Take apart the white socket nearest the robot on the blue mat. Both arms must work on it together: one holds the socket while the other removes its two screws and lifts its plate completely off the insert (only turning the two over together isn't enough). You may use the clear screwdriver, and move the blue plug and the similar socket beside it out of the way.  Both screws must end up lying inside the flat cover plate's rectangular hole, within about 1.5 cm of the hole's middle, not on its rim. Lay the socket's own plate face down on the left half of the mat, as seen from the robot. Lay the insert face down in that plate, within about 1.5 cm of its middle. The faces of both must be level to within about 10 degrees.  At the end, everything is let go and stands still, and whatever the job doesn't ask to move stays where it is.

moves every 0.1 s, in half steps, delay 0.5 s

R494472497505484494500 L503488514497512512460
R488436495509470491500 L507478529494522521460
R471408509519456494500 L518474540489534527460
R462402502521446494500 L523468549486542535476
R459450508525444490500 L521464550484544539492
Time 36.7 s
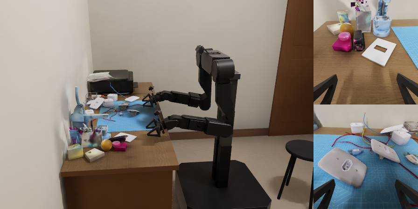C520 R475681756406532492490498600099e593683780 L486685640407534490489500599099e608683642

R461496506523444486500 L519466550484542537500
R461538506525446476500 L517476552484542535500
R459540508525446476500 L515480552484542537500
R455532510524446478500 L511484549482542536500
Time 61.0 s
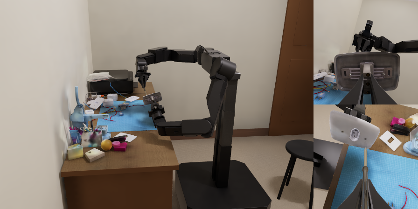C520 R480639717512575435404491472009e514589808 L495651686474443578596476514010e569664611

R503514490
R503512492
R505510494
R506512499
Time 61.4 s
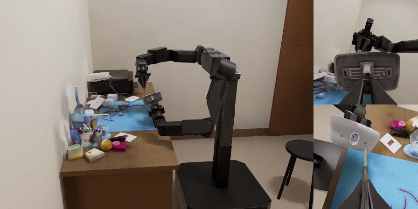C520 R481639714513575435405490470009e512589806 L495651686474443578596476514010e569664611

R504512500
R504512500
R504510500
R504508500
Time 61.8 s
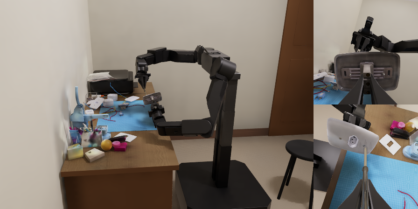C520 R480639712512575435405490470009e512590805 L495651686474443578596476514010e569664611

R502504500
hold
hold
hold
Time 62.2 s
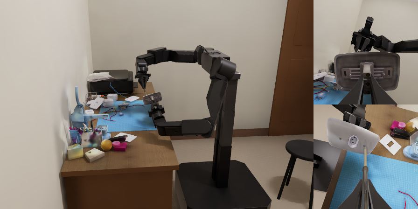C520 R481640712513575435405490470009e512590805 L495651686474443578596476514010e569664611

hold
R502504496 L500498500
R503506492 L498496500
R505508488 L500496500
R503506490 L500494500
R504502496 L500494500
L500494500
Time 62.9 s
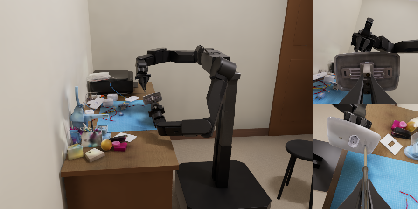C520 R481641711513575435405491471009e511591805 L495651686474443578596476514010e569664611

L500494500
L500494500
L500494500
hold
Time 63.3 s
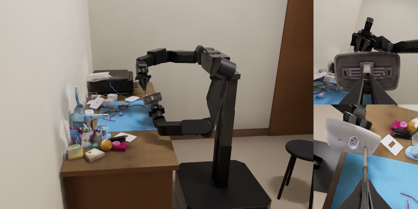C520 R481642710513575435405491471009e511591804 L495651686474443578596476514010e569664611

hold
hold
R498500500
R498502498
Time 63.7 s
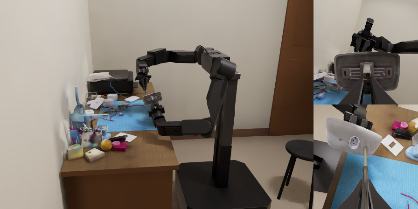C520 R482642710513575435405491470009e511591804 L495650686474443578596476514010e569664611

R500502496
R501504494
R503504494
R505504492
R505504490
R505504490
R505504490
R505502492
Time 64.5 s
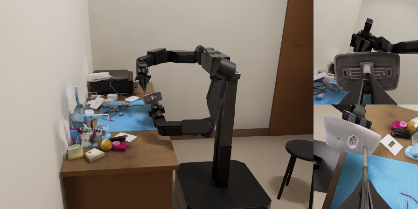C520 R481642710513575435405491471009e511591804 L496650686475443578596476514010e569664611

R505502494
R505502494
R505502494
R502502496
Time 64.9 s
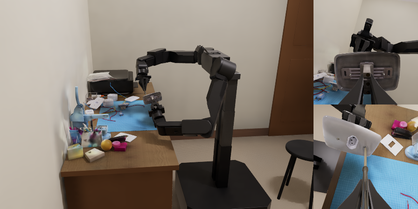C520 R481642709512575435405491471009e511592804 L496650686475443578596476514010e569664611

hold
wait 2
L498498500
L498496502
hold
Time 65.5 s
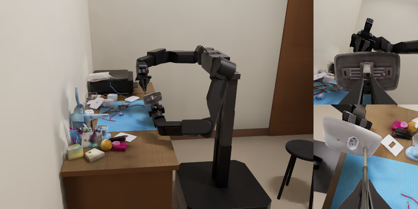C520 R482643709513575435405491471009e511592804 L496650686475443578596476514010e569664611

hold
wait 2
L500496500
L500494498
L500494498
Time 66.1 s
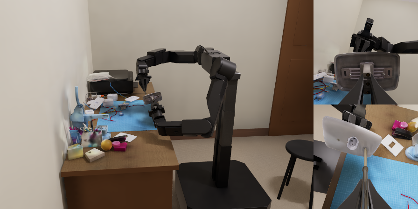C520 R482643709513575435405491471009e511592804 L495650686474443578596476514010e569664611

L500494500
L500496502
L500496500
L500496500
L500496500
L500496500
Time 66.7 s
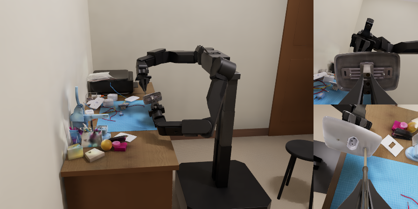C520 R482643708513575435405491471009e510592803 L495650685474443578596476514010e569664610

L500496500
L500496502
hold
L500496500
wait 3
L498496498
L498494496
L498496496
L498498498
hold
hold
L498498496
L497496494
L497498494
L498500496
L498502496
L498502496
L498502496
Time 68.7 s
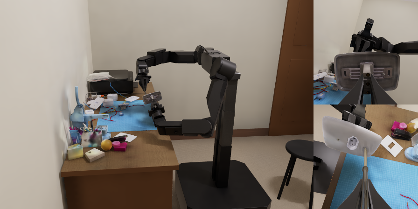C520 R482642708512574434405490471009e511592803 L495649685474443578596476514010e569664610

L498502496
L498502496
hold
L498502496
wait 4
R500500498
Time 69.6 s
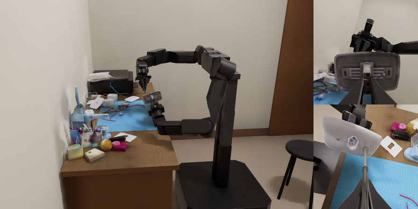C520 R481642708512574434405490471009e511592803 L495649685474443578596476514010e568664610

hold
R500500496
R500500496
R502500496
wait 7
R502500496
R502500496
R502500496
R502502496
R502502496
R502502496
hold
hold
R502502498500498504492
R502500498499496508492
